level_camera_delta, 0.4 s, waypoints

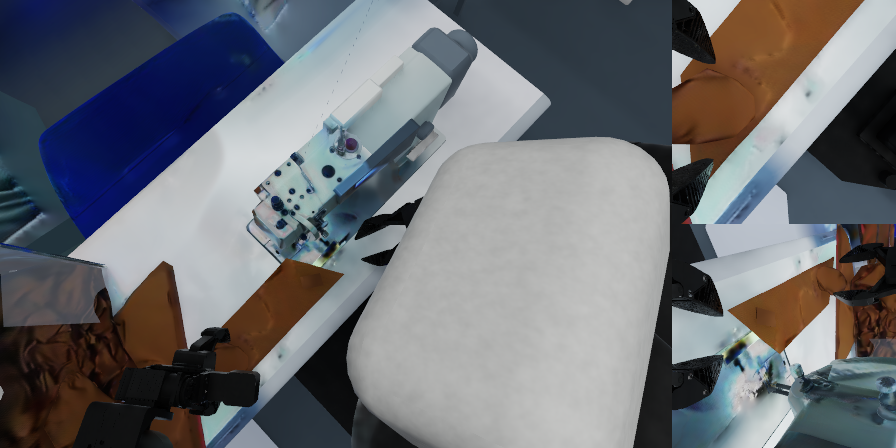R 55 816 128, -79 56 -24, -29 0 96, 39. L -219 840 -106, 14 99 -2, -8 -1 -100, 92. Camera 872, 0 98 21, 100 0 0

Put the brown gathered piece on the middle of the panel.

R521499513500499499501 L502511501501500499494
